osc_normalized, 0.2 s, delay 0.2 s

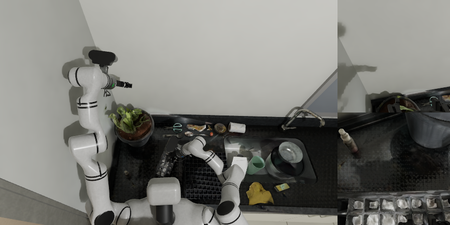R 364 -8 112, 13 39 -91, 94 -35 -1, 32. L 520 220 592, 61 -9 -79, -15 -99 0, 62. Camera -91 -10 1283, 56 2 -83, 3 -100 0

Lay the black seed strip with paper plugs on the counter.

[-0.032, 0.154, -0.025, -0.005, -0.002, 0.161, 0.61, 0.000, 0.000, 0.000, 0.000, 0.000, 0.000, -1.00]
